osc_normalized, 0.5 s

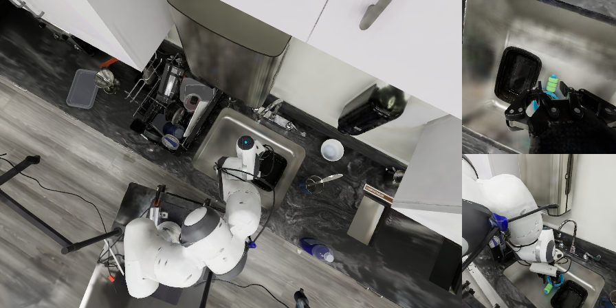R 462 -271 123, -13 -15 -98, -15 98 -13, 52. Camera 304 -224 1346, 16 5 -99, 31 -95 0

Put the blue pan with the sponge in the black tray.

[0.070, 0.060, -0.013, 0.156, -0.141, -0.235, -0.29]
